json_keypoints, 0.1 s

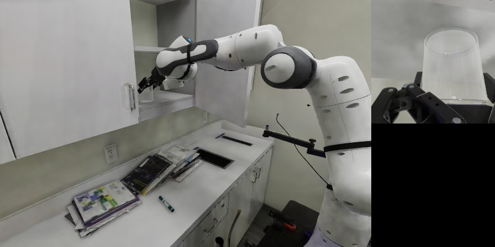R 853 75 608, 73 19 -66, -25 97 1, 81. Camera 28 595 760, 67 -66 -33, -70 -71 0
{"arm": {"points": [765.5, 52.0, 686.9, 865.1, 26.1, 607.2, 840.2, 123.8, 608.0]}}

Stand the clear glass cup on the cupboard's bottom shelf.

{"arm": {"points": [765.6, 52.0, 687.3, 866.0, 22.7, 607.5, 839.4, 127.2, 608.4]}}
